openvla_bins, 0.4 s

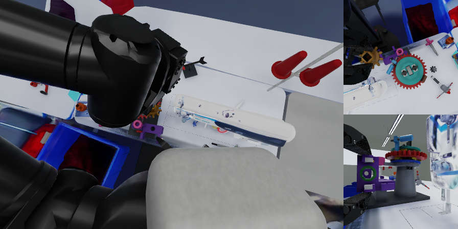R -65 107 763, -74 -66 13, 0 19 98, 77. L -61 -25 508, -16 30 94, 59 -74 33, 26. Camera 863, 0 -20 -98

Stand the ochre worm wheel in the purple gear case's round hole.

128 128 128 128 128 128 173 117 156 162 142 132 140 34
